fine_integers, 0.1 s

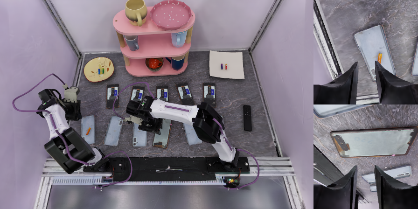R 157 30 78, 0 -1 -100, 97 -26 0, 28. L 229 446 112, 47 -5 -88, -14 -99 -1, 28. Camera -166 -2 989, 46 4 -89, 0 -100 -4
15727,2963,7850,24845,19088,-174,2825,22891,44622,11212,30219,-2186,7525,2767

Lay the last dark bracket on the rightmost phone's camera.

12832,4030,7169,23883,20486,-166,2906,20301,42731,9440,29655,-3030,7971,2830
